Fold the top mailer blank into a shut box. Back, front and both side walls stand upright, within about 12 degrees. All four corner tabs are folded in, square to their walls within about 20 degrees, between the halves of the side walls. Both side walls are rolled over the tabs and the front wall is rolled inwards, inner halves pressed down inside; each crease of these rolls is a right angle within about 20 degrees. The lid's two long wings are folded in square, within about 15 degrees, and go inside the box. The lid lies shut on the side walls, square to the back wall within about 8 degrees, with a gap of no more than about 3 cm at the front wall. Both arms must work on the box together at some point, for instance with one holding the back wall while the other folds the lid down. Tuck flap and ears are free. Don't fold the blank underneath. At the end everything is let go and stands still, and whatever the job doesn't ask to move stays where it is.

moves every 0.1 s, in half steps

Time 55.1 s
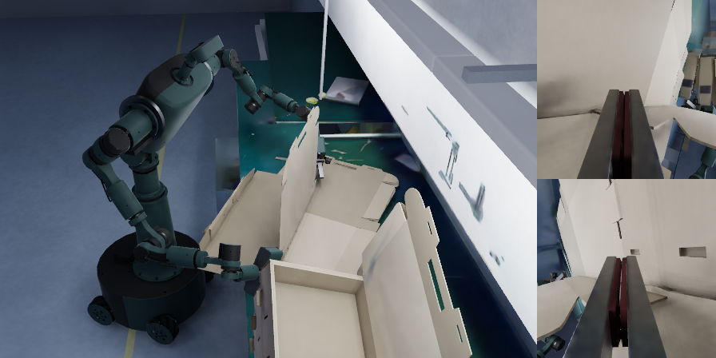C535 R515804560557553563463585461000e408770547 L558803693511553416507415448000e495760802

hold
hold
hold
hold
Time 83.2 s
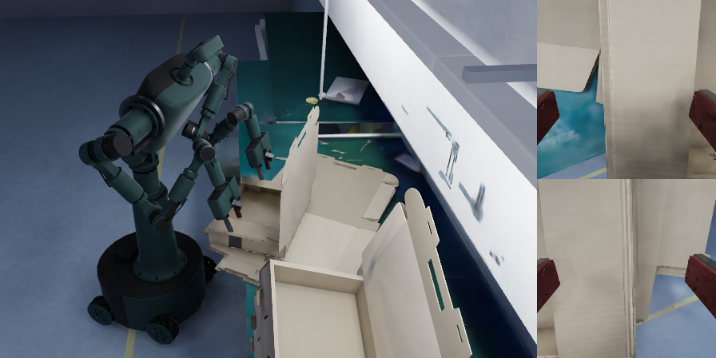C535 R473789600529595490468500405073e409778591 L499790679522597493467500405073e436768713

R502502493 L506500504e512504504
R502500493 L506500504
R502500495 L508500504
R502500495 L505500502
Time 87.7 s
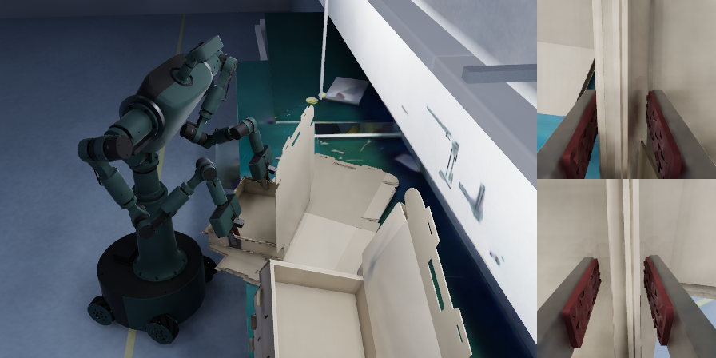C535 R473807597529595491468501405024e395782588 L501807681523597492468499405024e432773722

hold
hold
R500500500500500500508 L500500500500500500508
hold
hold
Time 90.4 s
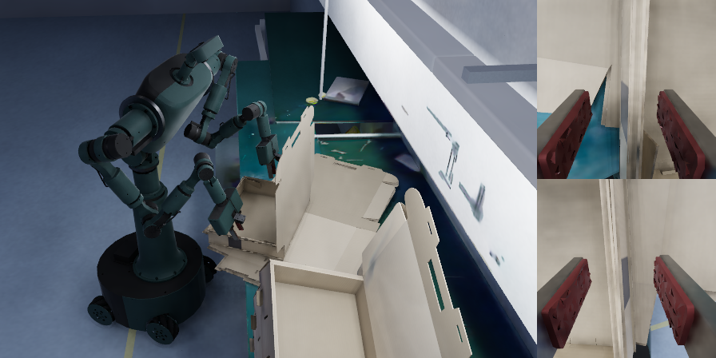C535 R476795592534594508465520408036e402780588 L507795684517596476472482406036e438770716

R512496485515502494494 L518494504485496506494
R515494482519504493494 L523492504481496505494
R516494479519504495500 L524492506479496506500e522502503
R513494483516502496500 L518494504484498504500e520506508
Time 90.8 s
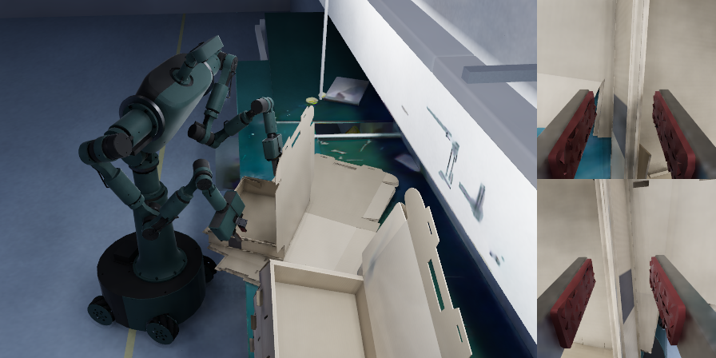C535 R479793588538590519465534413031e402781586 L512793684514592463475467409031e441769714

R513494483515502494494 L521494505484496504494
R515494482519504493494 L524494506481496505494
R516492479521504492500 L524492506481496505500
R511496483515502494500e495502468 L518494504484496504500
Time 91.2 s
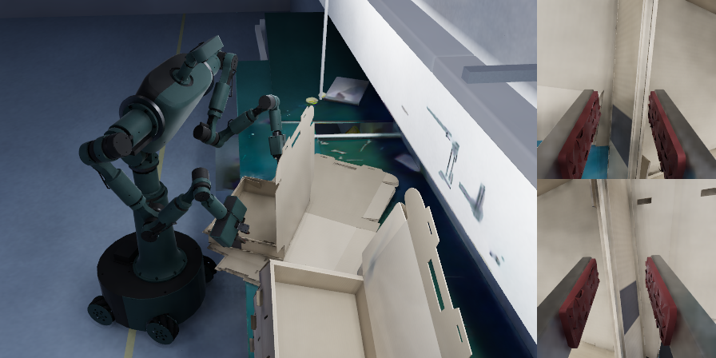C535 R482792585543586530465546418026e403781584 L515793686512587453479456413026e445769714

R511496483515504494494e491502465 L519494506484496504494
R514494480519504493494 L524492506481496505494e528504511
R516492479521502492500 L525492506479496506500e530506512
R511496483515502494500 L519494506484498504500
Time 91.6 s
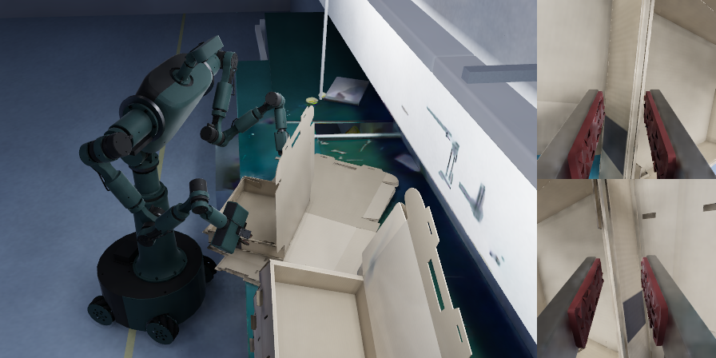C535 R485791580548578540466559427021e401781578 L520791687510579440484442420021e450769716

R513496484514504497494e493500469 L520492503484498504494
R517494481518504496494e493500462 L525494504482496504494
R517494477519502493500 L527494505482496504500
R515494482517502494500 L523494504482496504500
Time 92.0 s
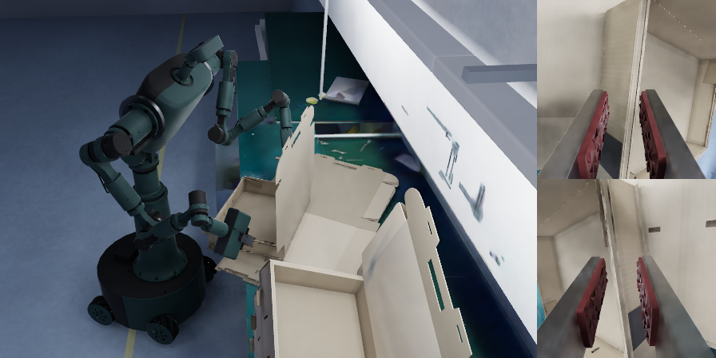C535 R488790577551571548466568435017e401781574 L525790688510572432488433427016e455769717

R517494483515504494494 L525492504484496504494
R522494484515504494494e492498467 L526494501485496506494
R521496482515502494500e489496459 L528494500483496506500
R518498480515502494500 L529494502482498504500
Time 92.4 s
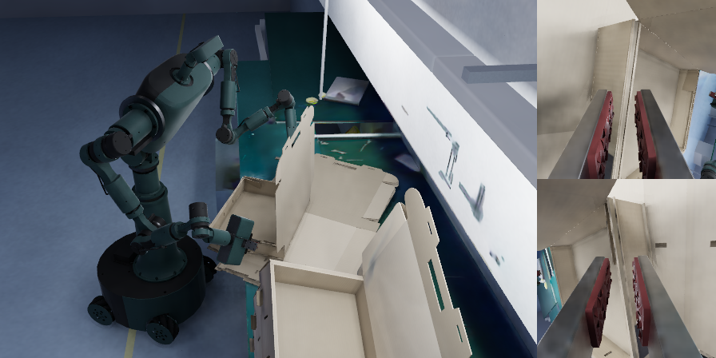C535 R492789573555563555468576444012e400781568 L530789689509564423493424436011e460770720

R512496487512502498500 L518496504490498502500
R513496489512502498500 L518496502490498502500
R520496484515502494500e491496469 L523494500484496504500
R521494482517504494500e486494462 L529494502482496504500
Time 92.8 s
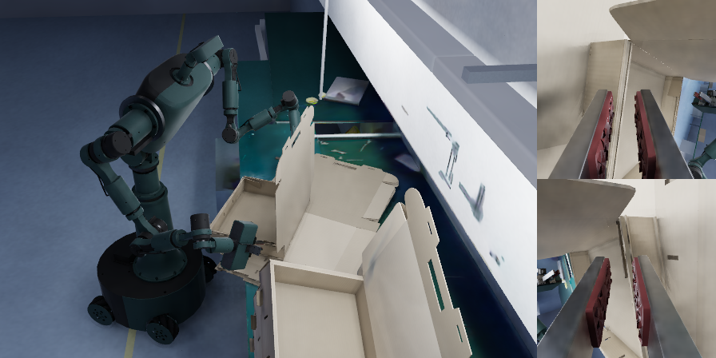C535 R496788570558555560470583453012e400780565 L535788689509556418496417444011e464770722

R518496479515504494500 L529494502482496504500
R512498487509502497500 L520496501489498504500
R515496488511502496489 L518496502489498504489
R520494484515502494489e496492472 L524494502484496504489
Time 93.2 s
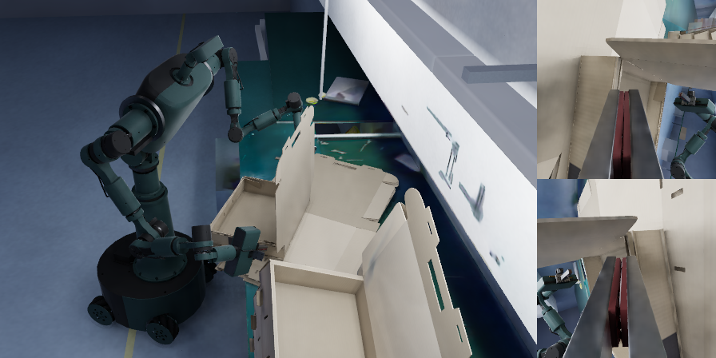C535 R500787567561545565472589464000e401779561 L541787689509545411501411454000e468770725

R521494482518502496500e494492466 L527494503484496504500
R518496480516502496500 L527494503484498504500
R512496487511502496500 L520494501489498504500
R516498492 L518496498
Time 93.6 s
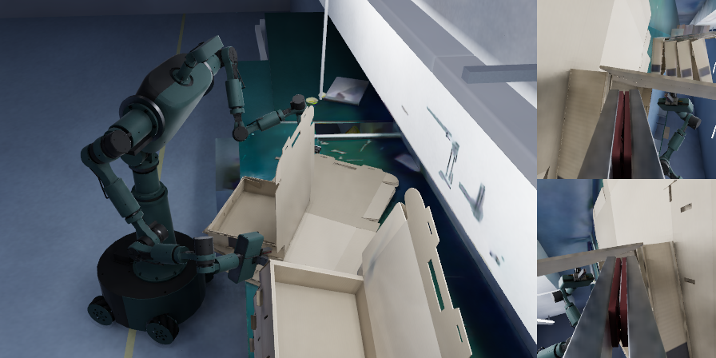C535 R503787563563537568474593473000e401778556 L545786690510537408504407463000e472770727

R525500493e506488475 L523500492
R527498492e506486470 L526500490
R524500491 L526498488
R527498492 L526498488e514502516
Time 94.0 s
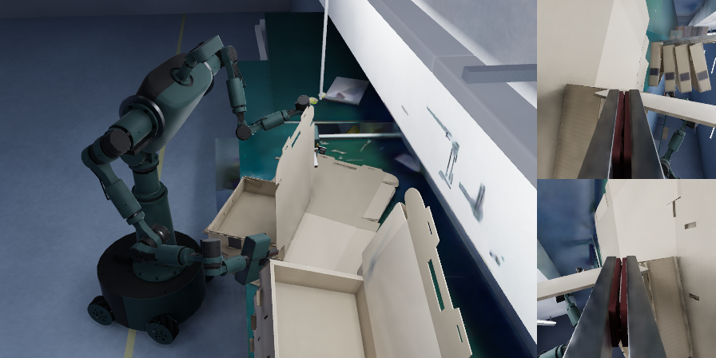C535 R508787562564537568475593473000e403776553 L550786688510537408504407463000e475769728

R519498495 L519498493e509506518
R514500508e498496490 L506500487
R514500520e493498492 L498500477
R515500522 L496500472
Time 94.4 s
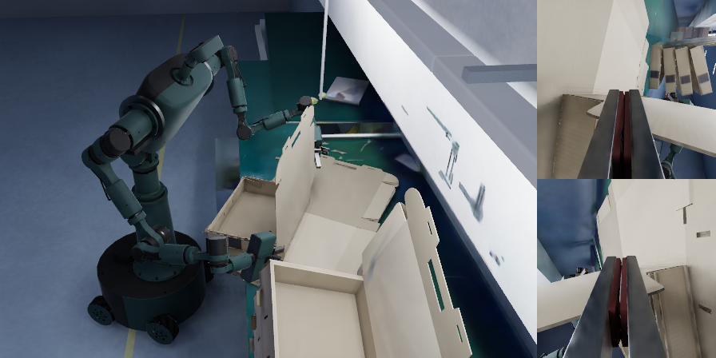C535 R513786564564537568475593473000e405774551 L553786685511538408504407463000e476770730

R515500522 L498500471
R514500520 L499500473
R499500522 L487500483e482506498
R487500522e474508499 L476500492e474510499
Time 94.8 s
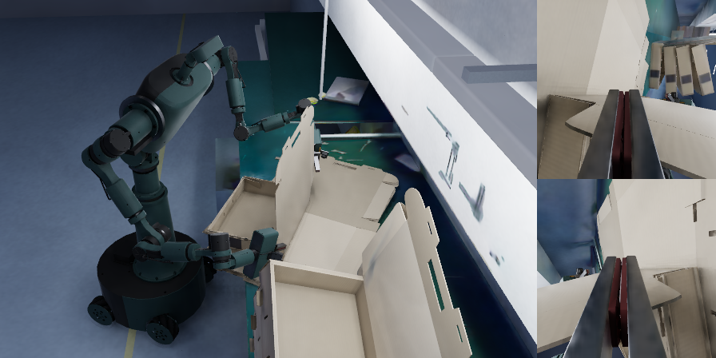C535 R515786567564537568475593473000e406775553 L552786680510538408504407462000e474769728

R482502521e469508496 L473502495
R482500520 L472500493
R485500516 L476500494
R485502516 L475502496
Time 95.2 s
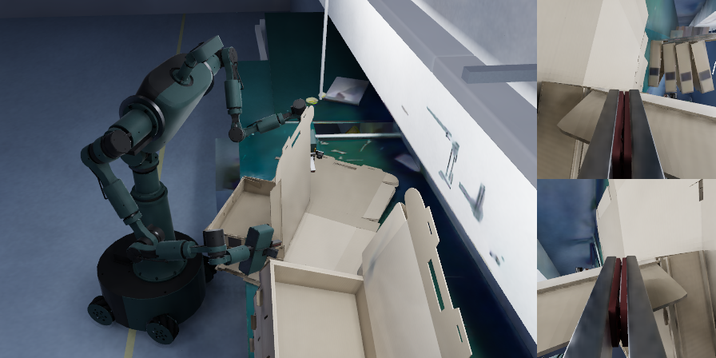C535 R511786572564537568475593473000e401776553 L547786679511537408504407463000e469770726

R481502518 L473502497
R479500518 L471500496
R480500520e470506500 L471500496
R483502517e473504497 L476502498
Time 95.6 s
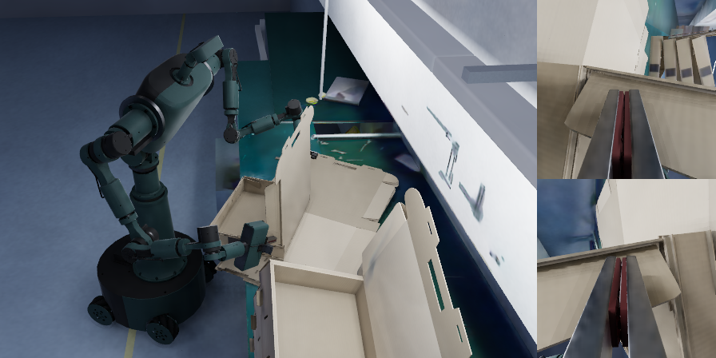C535 R507786576564537568475593473000e396778555 L541786678511537408504407463000e464770723

R485502518 L478502493
R489500521 L476500487
R488500526 L474500486
R488500526 L474502488
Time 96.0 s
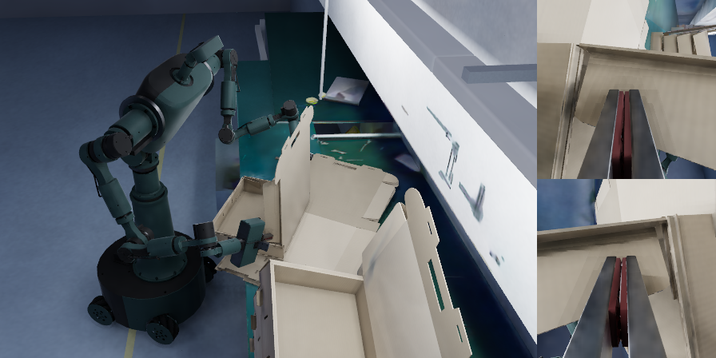C535 R504786581564537568475593473000e392779557 L535786676511537408504407463000e459770720

R490500521 L479500490
R495500521 L482500485
R497500527 L482500479
R498502529 L481500477
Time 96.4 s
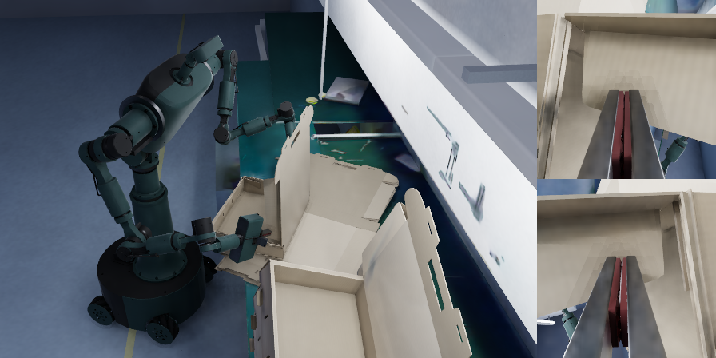C535 R503786586564537568475593473000e390780559 L531786672510538408504407463000e454768717

R499502526 L482500479
R497500522e491502503 L485500482
R494498502e490498491 L496494501499498503500
R491498486 L506488517498498507500
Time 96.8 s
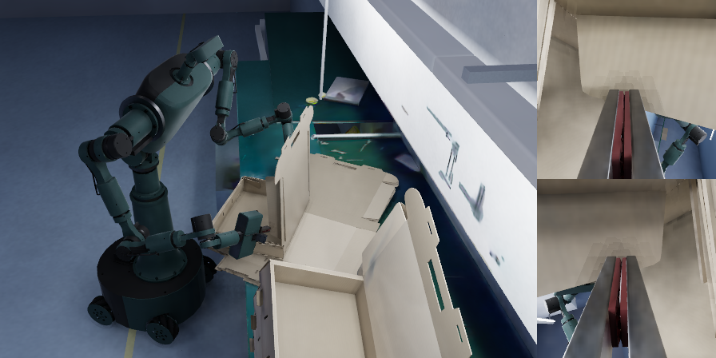C535 R502786589563537568475593473000e389781560 L529785670510537408506407464000e452767715

R490498478 L508486521499498509500
R489498481 L509484520499498509500
R489496481 L509484520497498510500e520508514
R493498488 L507490512e510508511
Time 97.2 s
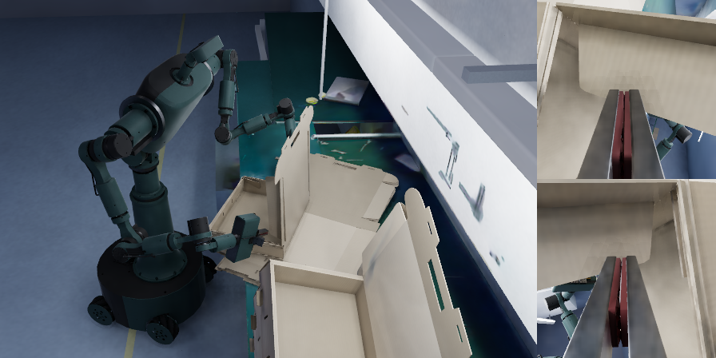C535 R500785585564537568475593473000e387780558 L531782674509536407513407465000e456768717

R492498490 L506488511500498506514
R486498490499500503500 L507480512498496511507
R483498489 L507478514498496511500
R484498487496500501500 L507478514498498513500
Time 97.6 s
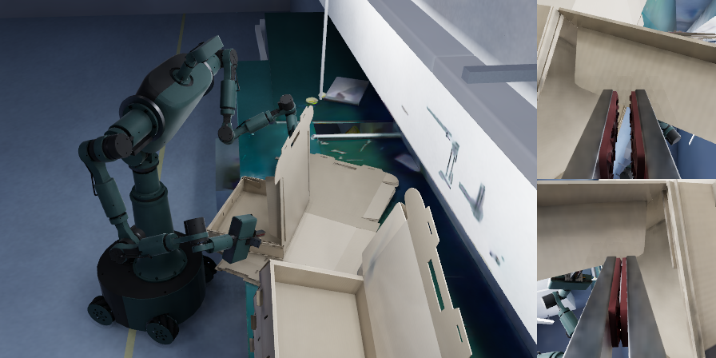C535 R497785583563538568474593473000e386780556 L532779677509536407521408466005e459767717

R488500490 L506484511497498510500
R486500497497500503500 L505480507497496510505
R483500500 L504474505497496514505
R480498499495500504500 L504472505497496514500
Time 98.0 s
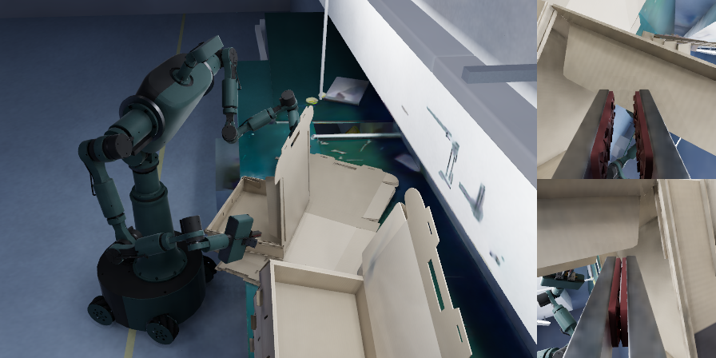C535 R494785581563540567473592471000e383780555 L533775679508535407531410469010e463766716

R478498499495500504500 L504472505497496516500
R487500498 L503482503500498511500
R487502498497500503500 L504482505499498509506
R480498499496500506500 L504476505497496514506
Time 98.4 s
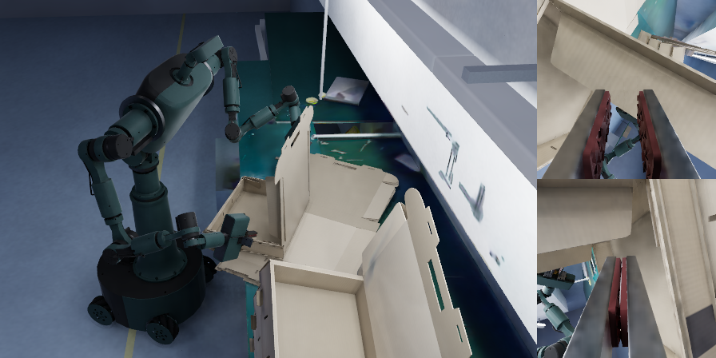C535 R490784581562544565470590468000e380779554 L534769680507534406542414471014e467764715

R478498499495500504500 L504472505497496514500
R480500499495500504500 L505472507497496514500
R487500498 L503480503497498510500e510504509
R487500498497500503500 L503480503497498510507e511506513
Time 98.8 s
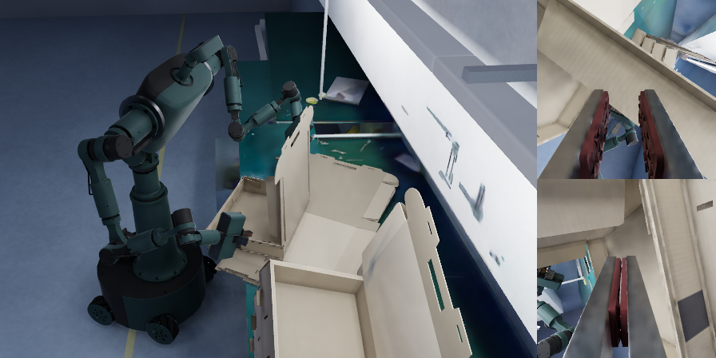C535 R486784581560548564467588465000e378779553 L535764681505533406551418475018e470762715

R481500501 L503478508499496515507
R478500499495500504500 L505474507497496516500
R478500499495500504500 L506472504497496514500
R487498498 L503480503499498509500e509506512
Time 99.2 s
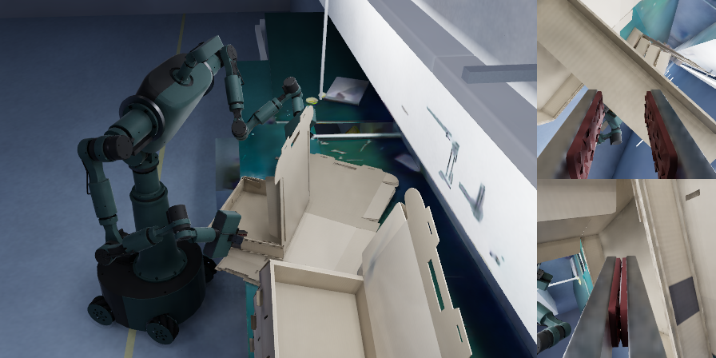C535 R482784581559551562465586463000e375778552 L536759682505532405560423478022e473761715

R487500498497500503500 L503482503499498509507e508510516
R481500501495500504500 L503480508497496514507
R480500499495500504500 L505474507497496514500
R480500499496500506500 L504472505497496516500
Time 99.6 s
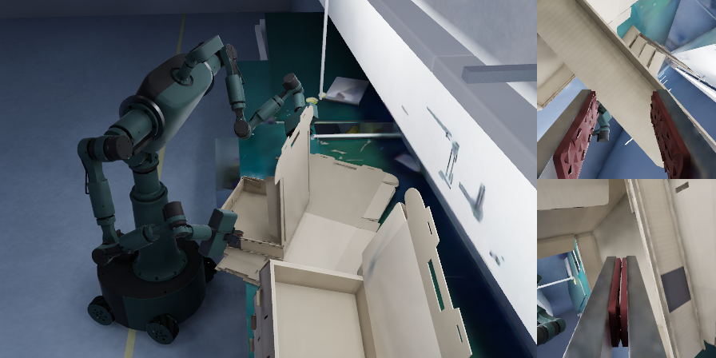C535 R478784580558555561462584460000e373778551 L537754684504530405569430481028e476761716

R485498499 L503480503497496510500e508510516
R487498498496500501500 L503480503499498509506e508516523
R483500500497500503500 L502478506499496515506
R478500499497500503500 L505472507497496514500
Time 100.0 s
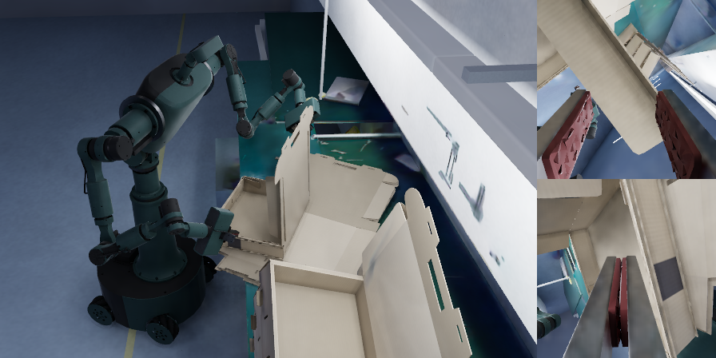C535 R475783580556557559461582458000e371777550 L538749685505529405576437484034e479761719

R478498499495500504500 L505474507497496514500e516502515
R487500498 L501482504497498510500e508512523
R487500498497500503500 L501484504497498510507
R480500499495500504500 L504476505497496516507
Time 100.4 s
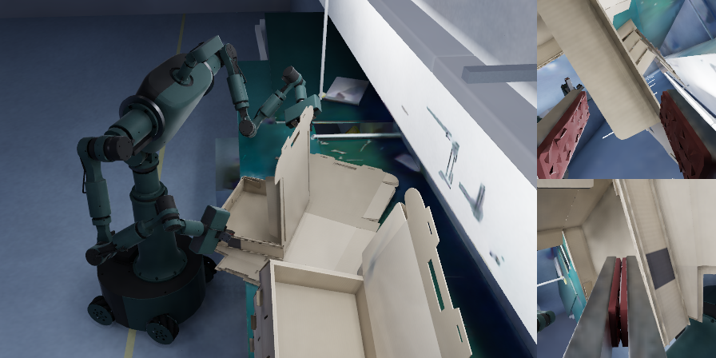C535 R471783580555561558458580456000e369776549 L538745686504528404583445488040e482761721

R480498499495500504500 L505472507497496516500e518502519
R480498499495500504500 L505472507498496513500e516510526
R487500500 L502484506499498509500
R485500501499500503500 L501482504497498510507
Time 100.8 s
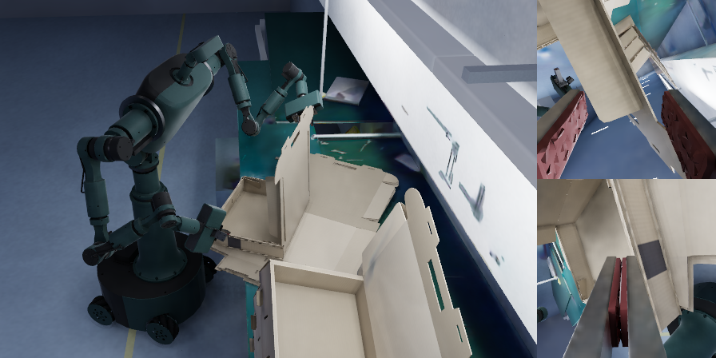C535 R467783580553563556457577454000e367776548 L539740687504527404588454491043e485761724

R480500499497500503500 L504476505497496514507e514504520
R480500499495500504500 L504474505497496514500e517510528
R480498499496500506500 L505476507498496513500
R487500498 L504482505499498509500
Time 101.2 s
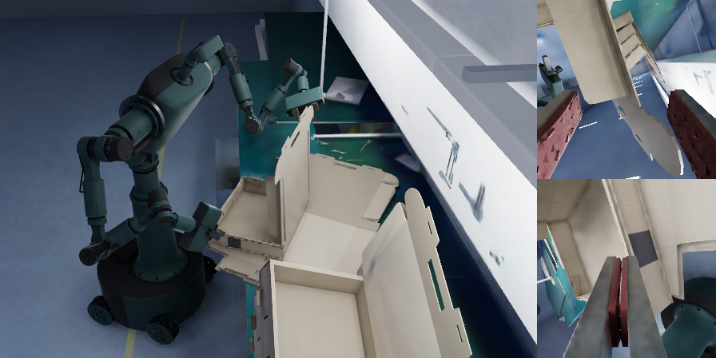C535 R463783580551567554454575452000e365775547 L540734688504525403593463494047e488761727

R487500498496500501500 L503482503499498509507e512508526
R485498499 L501480504498496511507e512512534
R485500499497500503500 L502482506498496511500
R485500501 L503484503498498511500
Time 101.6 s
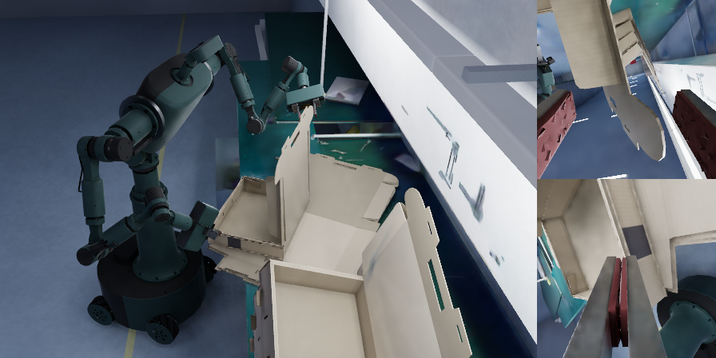C535 R460782580550569553453573450000e363774546 L540730689504524403596472497054e491762731

R487498500497500503500 L503484503498498507500e512506527
R489500500 L501484504498498507500e510514539
R493500498 L501492504500500506500
R493500498498500501500 L501492502499498504506
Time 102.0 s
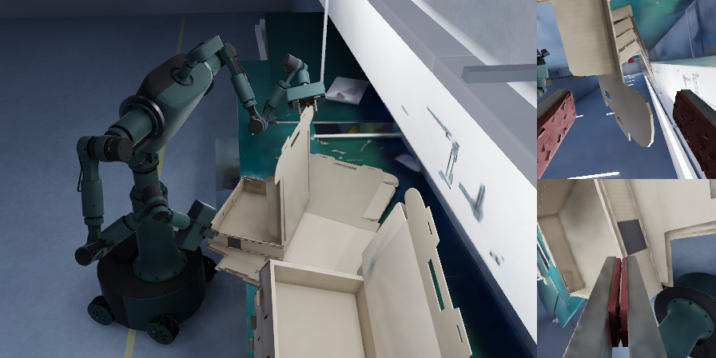C535 R458783580549570552452571449000e362774546 L541728690504524403597477499056e493763736

R491500499 L501490502498498507506
R491500499499500503500 L501490502498498507500e509510535
R494500500 L503490501e508516546
R496498499498500501500 L501496504501500504500
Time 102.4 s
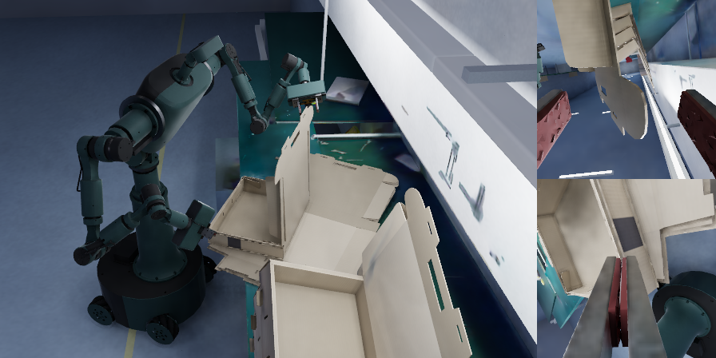C535 R456783579548571551451570449000e362773546 L541726690505523403598481500059e494764740

R494498500 L501494502499500504500
R494500500 L501492502499498504500
R496500499499500503500 L501494502e505508532
R496500499 L501494502499500503500e504510541
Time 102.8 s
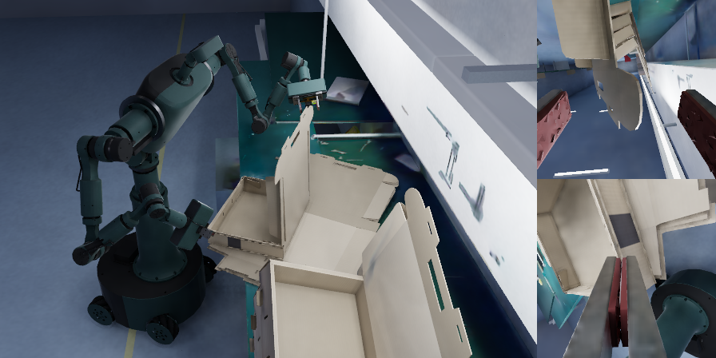C535 R455783579547572550450569448000e361773545 L542724690505523403599483501059e496764743

R496500499 L501496502499500504500
R494500500498500501500 L501494502499498504500
R494500500 L501494502499498504500
R496500499 L501494502e505504530
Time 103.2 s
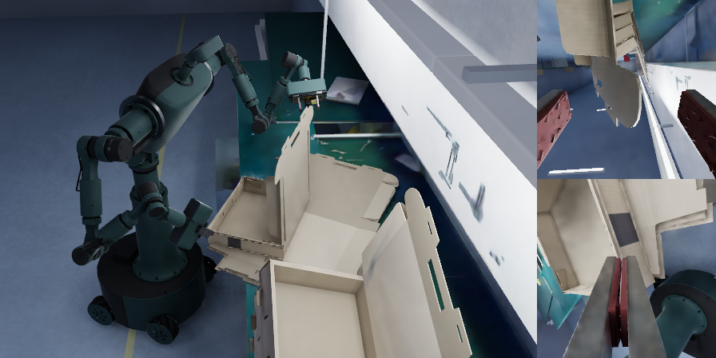C535 R454782579547573550450569447000e361773545 L542723691505522403599487502059e496765746

R496500499498500501500 L501492502499500504500e507506536
R496500499 L501496502
hold
hold
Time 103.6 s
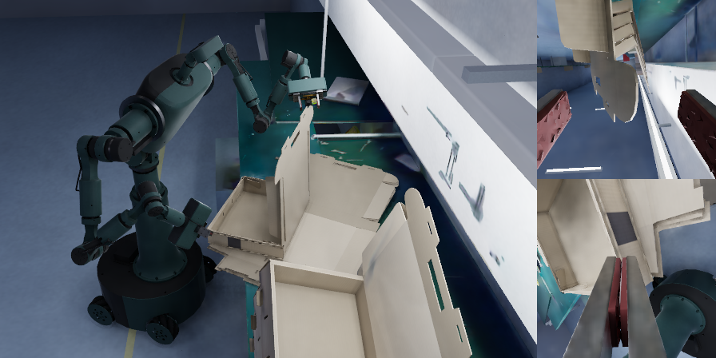C535 R453782579547573549450568447000e360772545 L542722691505522403599489502059e497765750

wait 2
L500498487499500503500
L500498477
L499500475501498502500
L497500480e498504507
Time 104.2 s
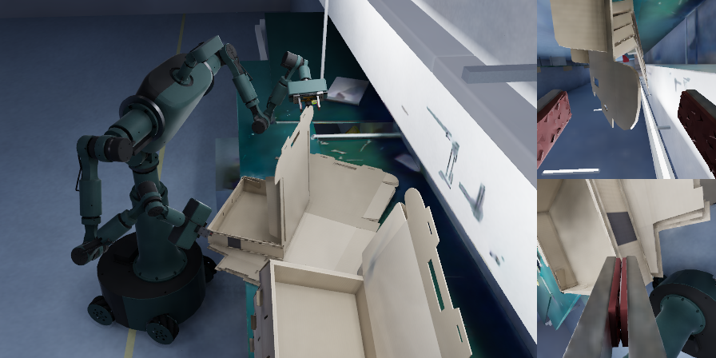C535 R453782579547573549450568447000e360772545 L542722688505523403600491503059e497765748

L499500479501500502500e502502510
L500500477
L499498473501500504500
L498498482
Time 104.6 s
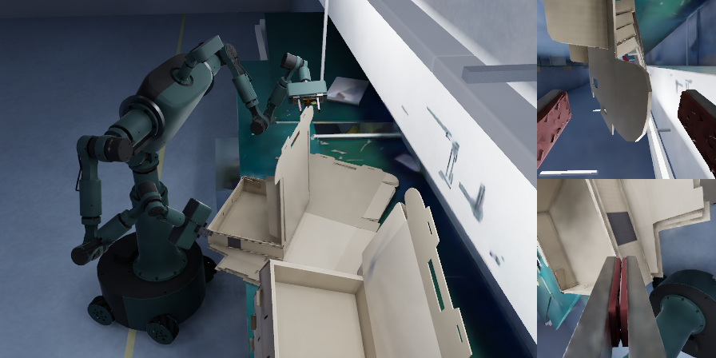C535 R453782579547573549450568447000e360772545 L541722683505524403600492503059e497765748

L498498482501500502494
L499500475501498502494
L499498473
L498498482
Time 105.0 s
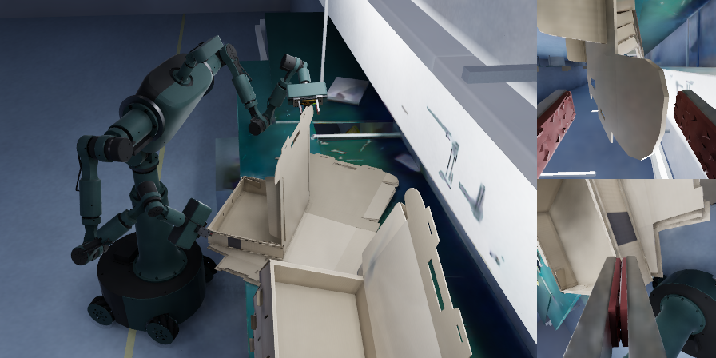C535 R453782579547573549450568447000e360772545 L541721678505524403600493504055e496765744

L491500493497500499477
L484502497499500496477
L481504501498500494470
L481502501498500494476
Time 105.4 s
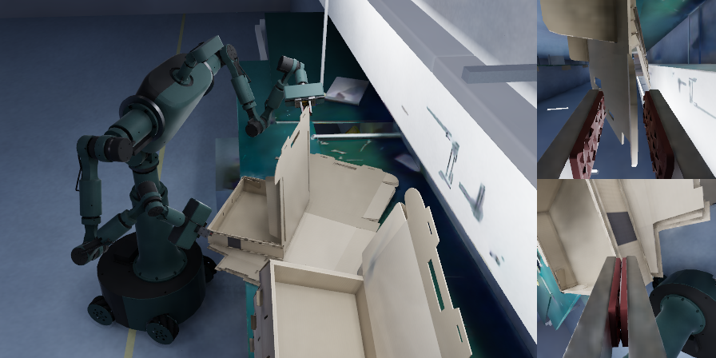C535 R453782579547573549450568447000e360772545 L538721677506522403599491504017e494767743

L478504504497502492490
L475506507498504490500
L475508507498504490500
L475506507497504491500
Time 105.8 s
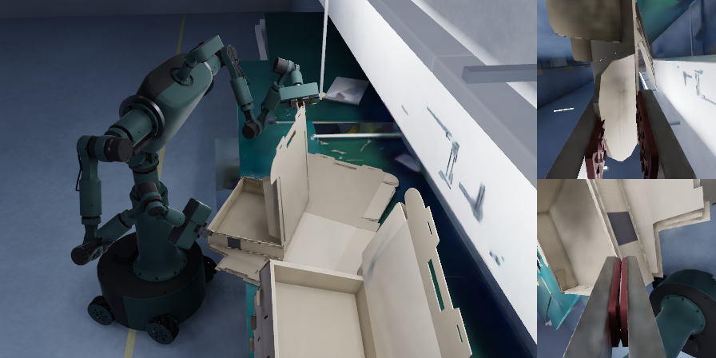C535 R453782579547573549450568447000e360772545 L534722678506520402599484503012e490769744

L483504506498502494500
L483506506500502494500
L477506506498504490500
L476506509497504491500
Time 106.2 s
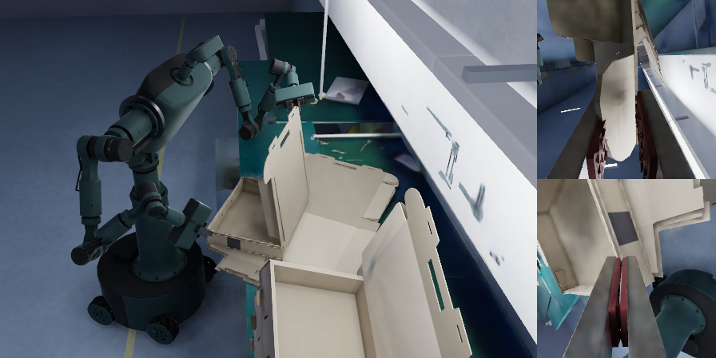C535 R453782579547573549450568447000e360772545 L529723680504518402597477500012e486772745

L474506510497504492500
L482506504498502494500
L482508504499502492500
L477510508499504492500
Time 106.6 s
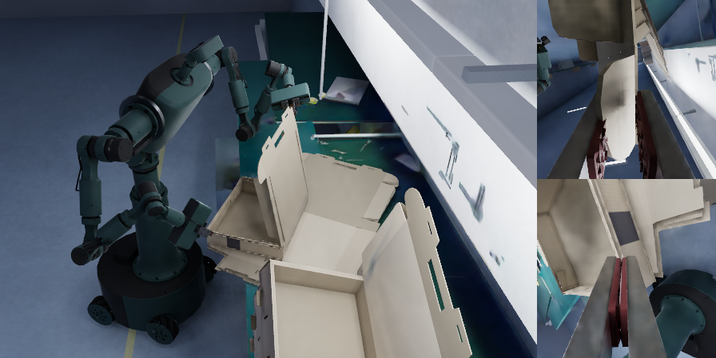C535 R453782579547573549450568447000e360772545 L524724681503516401596471498012e482774746

L476510509499504492500
L475510507498502490500
L484508504498502494500
L485508506498502494500
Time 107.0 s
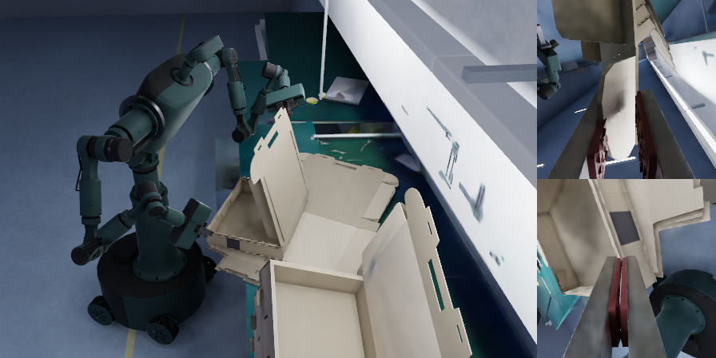C535 R453782579547573549450568447000e360772545 L519726682502515401594465497011e478777748

L477510508498504490500
L475512507498504490500
L475510507498504490500
L485508506500502494500
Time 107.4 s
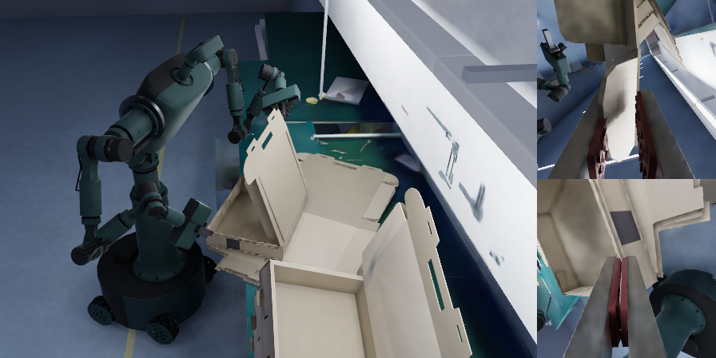C535 R453782579547573549450568447000e360772545 L514728684500514401591459495011e473779749

L485510506500502494500
L479512508499502492500
L477514506499504492500
L477516506498504490500
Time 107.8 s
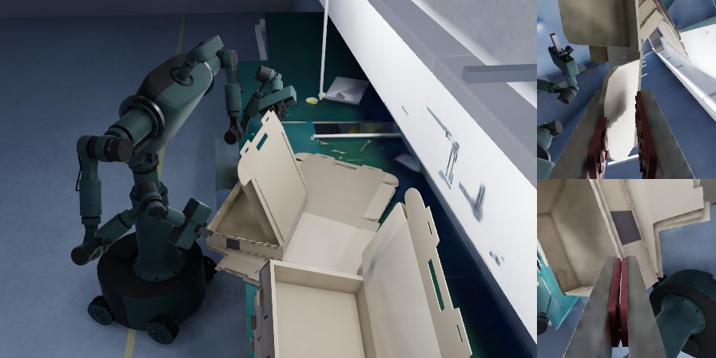C535 R453782579547573549450568447000e360772545 L510730685499513401588453493011e468780751

L485510506500502494500
L485510506500502494500
L481514507498502490500
L477516506499502492500
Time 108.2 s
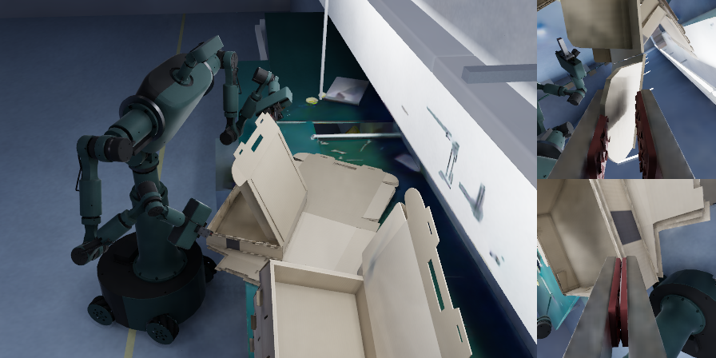C535 R453782579547573549450568447000e360772545 L507733686498512401585448492011e464782752

L477516506499504492500
L487510505500502494500
L487510505500502494500
L481516507498504490500
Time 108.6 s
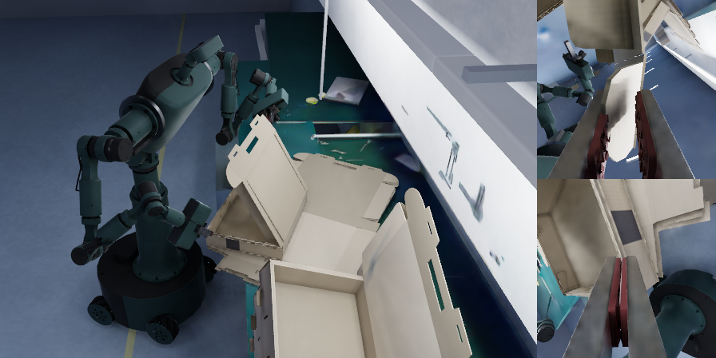C535 R453782579547573549450568447000e360772545 L502736688497512401580441490011e458783753

L479518508498502490500
L479518508499502492500
L486512503
L486514503500502494500
